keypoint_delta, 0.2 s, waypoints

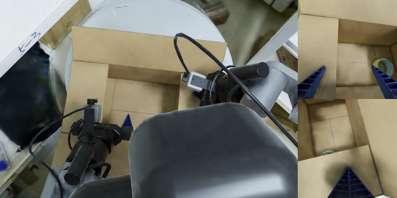R 137 1016 218, -51 85 15, 28 0 96, 0. L -112 1001 151, 19 68 70, 98 -16 -10, 103. Camera 1196, 0 98 19, 100 0 0

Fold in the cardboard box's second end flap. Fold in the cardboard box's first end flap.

R497509501499499501499499501 L501508503503500497503503499
